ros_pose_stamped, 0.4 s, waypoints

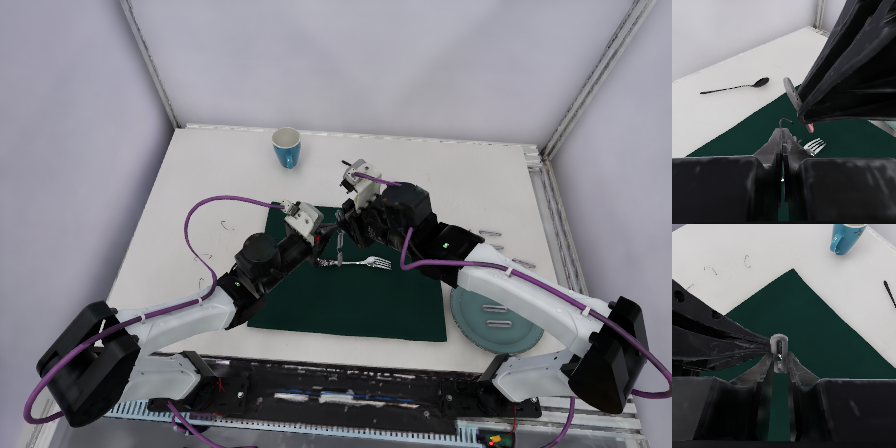R 285 10 258, 62 67 -39, 74 -68 0, 12. L 291 33 222, 73 -68 -1, -68 -73 0, 1. Camera -162 28 930, 55 0 -84, 1 -100 1
right_pose: {position: {x: 0.2846, y: 0.0095, z: 0.2579}, orientation: {x: -0.765, y: -0.336, z: -0.504, w: 0.220}}
right_gripper: {position: 0.0123}
left_pose: {position: {x: 0.2909, y: 0.0335, z: 0.2215}, orientation: {x: 0.662, y: -0.261, z: 0.653, w: 0.258}}
left_gripper: {position: 0.0007}

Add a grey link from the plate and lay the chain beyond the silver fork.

right_pose: {position: {x: 0.2844, y: 0.0098, z: 0.2579}, orientation: {x: -0.764, y: -0.335, z: -0.505, w: 0.220}}
right_gripper: {position: 0.0052}
left_pose: {position: {x: 0.2905, y: 0.0339, z: 0.2189}, orientation: {x: 0.665, y: -0.263, z: 0.650, w: 0.257}}
left_gripper: {position: 0.0000}
